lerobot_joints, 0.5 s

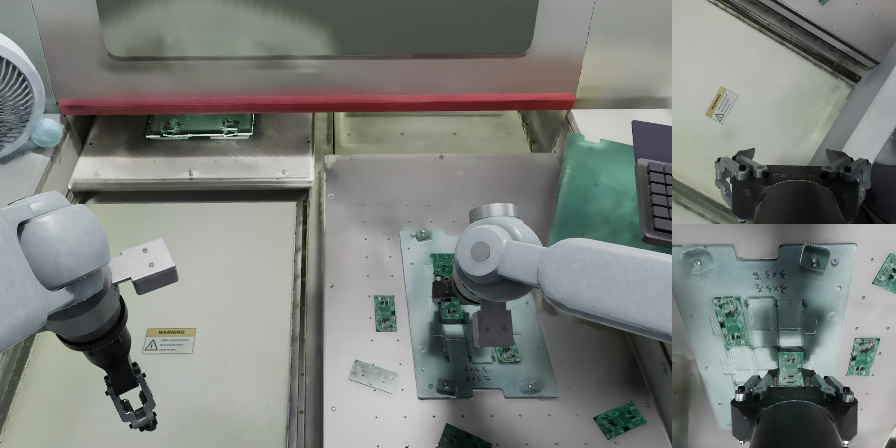R joints -130 -58 85 90 -24 22 -50, 610 -143 79, 40 0 -92, 1 100 0, 33. L joints 82 71 -30 -105 -93 27 44, 415 288 179, 0 0 -100, -87 -50 0, 100. Camera 115 50 857, 65 -1 -76, -2 -100 0
{"right_j1.pos": -129.7, "right_j2.pos": -58.1, "right_j3.pos": 85.3, "right_j4.pos": 90.2, "right_j5.pos": -23.6, "right_j6.pos": 22.1, "right_j7.pos": -49.9, "right_grip.pos": 33, "left_j1.pos": 82.4, "left_j2.pos": 71.1, "left_j3.pos": -30.0, "left_j4.pos": -105.4, "left_j5.pos": -92.9, "left_j6.pos": 27.5, "left_j7.pos": 43.7, "left_grip.pos": 99}

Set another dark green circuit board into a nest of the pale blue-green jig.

{"right_j1.pos": -129.8, "right_j2.pos": -58.2, "right_j3.pos": 85.3, "right_j4.pos": 89.8, "right_j5.pos": -23.6, "right_j6.pos": 22.2, "right_j7.pos": -49.8, "right_grip.pos": 47, "left_j1.pos": 82.4, "left_j2.pos": 71.1, "left_j3.pos": -30.0, "left_j4.pos": -105.4, "left_j5.pos": -92.9, "left_j6.pos": 27.5, "left_j7.pos": 43.7, "left_grip.pos": 100}
